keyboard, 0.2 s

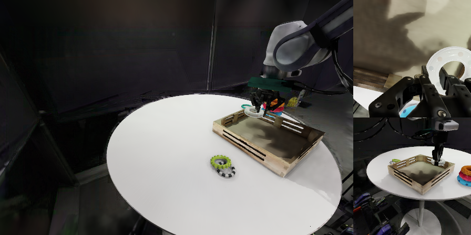R 378 310 560, -1 100 1, -74 -1 67, 23. Camera 379, -2 49 87, 100 4 0

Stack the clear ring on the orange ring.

> d35 r25 w23 x23
